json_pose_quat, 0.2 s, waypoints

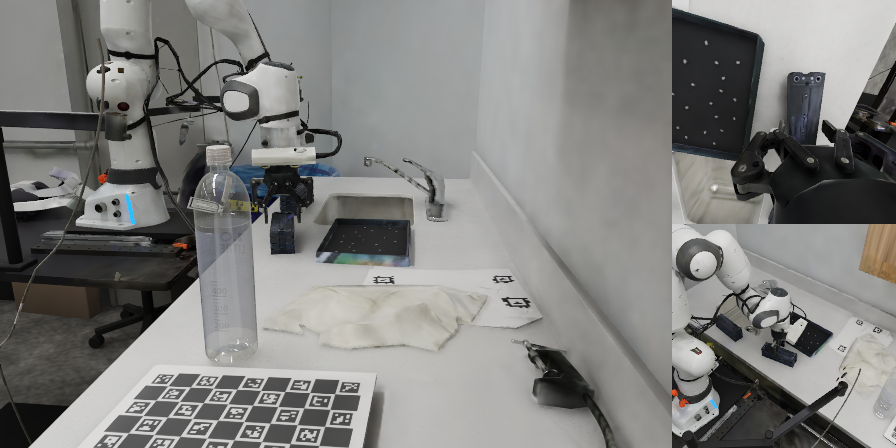R 388 -101 53, -1 0 -100, -98 -19 1, 70. Camera 635 -1264 387, -10 95 -28, 99 11 -1
{"arm": {"position": [0.388, -0.101, 0.053], "rotation": [0.001, 0.770, -0.638, -0.004], "gripper": 0.070}}

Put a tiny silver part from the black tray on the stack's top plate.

{"arm": {"position": [0.397, -0.100, 0.092], "rotation": [0.002, 0.767, -0.641, -0.003], "gripper": 0.066}}
